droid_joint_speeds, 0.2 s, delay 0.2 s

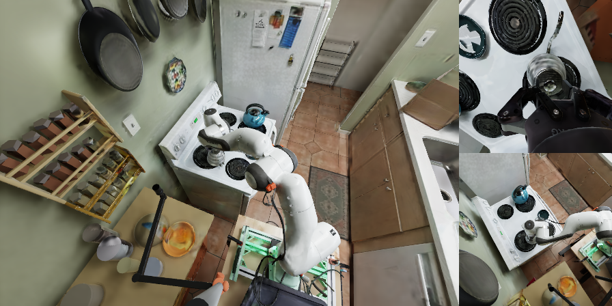R joints 45 44 8 -75 -7 119 3, 469 574 134, -1 -2 -100, -78 63 -1, 56. Camera -166 261 1093, 55 18 -82, 31 -95 0

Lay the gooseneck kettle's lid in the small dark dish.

[0.00, 0.00, 0.00, 0.00, 0.00, 0.00, 0.00, 0.36]
